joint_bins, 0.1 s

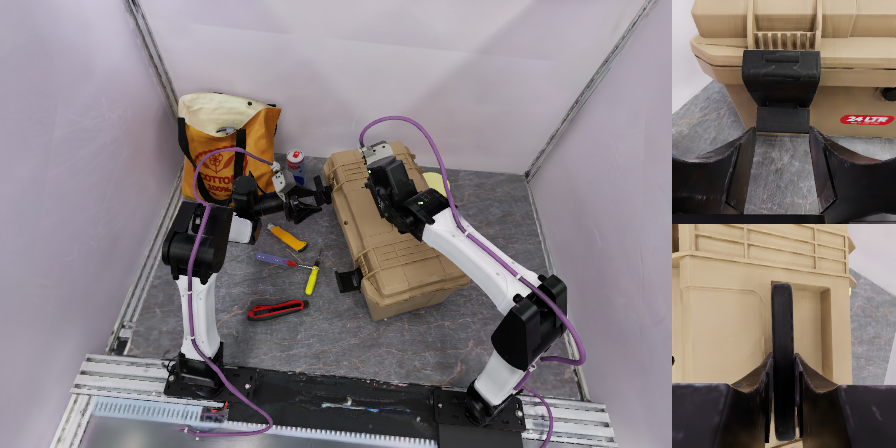R joints 40 101 95 -36 30 -2, 404 -71 248, 80 6 -60, 31 -89 34, 17. L joints -4 122 59 61 62 2, 467 122 130, 41 -91 0, -91 -41 -1, 51. Camera -144 30 953, 55 3 -84, 9 -100 3

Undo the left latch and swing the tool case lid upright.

120 127 133 123 113 134 10 128 128 128 128 128 128 142
